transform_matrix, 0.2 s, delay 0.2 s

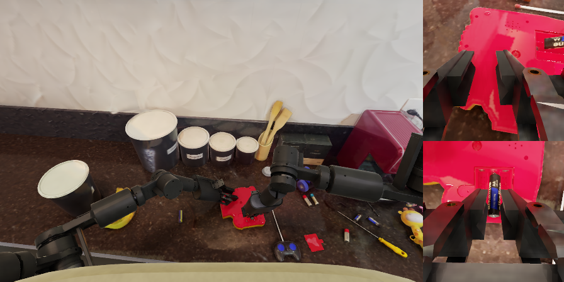R 485 -151 60, 28 4 -96, 15 -99 0, 13. L 574 -86 47, 24 -72 -65, -95 -31 0, 22. Base. Camera 115 1 779, 73 0 -68, 0 -100 0
right matrix: 0.948 0.150 0.280 0.485 0.143 -0.989 0.044 -0.151 0.283 -0.002 -0.959 0.060; gripper: 0.013
left matrix: 0.205 -0.949 0.238 0.574 -0.614 -0.314 -0.724 -0.086 0.762 0.002 -0.647 0.047; gripper: 0.022
base: 0.000 0.000 0.000

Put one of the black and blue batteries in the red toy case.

right matrix: 0.948 0.150 0.280 0.486 0.143 -0.989 0.044 -0.151 0.283 -0.002 -0.959 0.055; gripper: 0.000
left matrix: 0.202 -0.951 0.235 0.572 -0.626 -0.309 -0.715 -0.086 0.753 -0.002 -0.658 0.045; gripper: 0.021
base: 0.000 0.000 -0.001
